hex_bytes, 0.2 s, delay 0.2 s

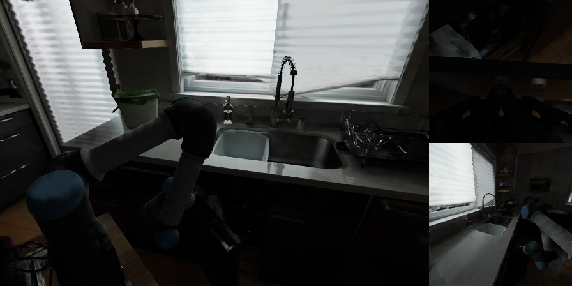R -65 772 749, 39 87 31, 61 0 -79, 1. Camera 549, -1 46 89, 100 2 0

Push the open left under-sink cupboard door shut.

88380F85087C860752FFF
